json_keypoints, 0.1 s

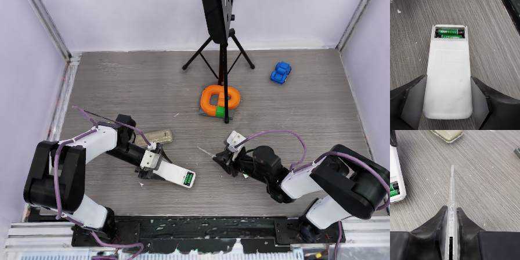R 225 -38 68, 54 80 -25, 83 -56 1, 13. L 185 127 65, -23 -85 -47, -93 34 -17, 54. Camera -177 12 958, 49 2 -87, -1 -100 -3
{"right": {"points": [159.7, -134.7, 98.1, 211.2, -29.4, 67.6, 238.2, -47.5, 67.7]}, "left": {"points": [212.8, 228.9, 121.9, 150.8, 139.6, 58.9, 219.7, 114.2, 71.2]}}

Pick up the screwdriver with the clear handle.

{"right": {"points": [159.0, -133.9, 101.1, 216.1, -32.4, 70.5, 232.6, -43.7, 70.4]}, "left": {"points": [212.7, 228.7, 121.8, 159.5, 136.1, 60.5, 210.7, 117.2, 69.5]}}
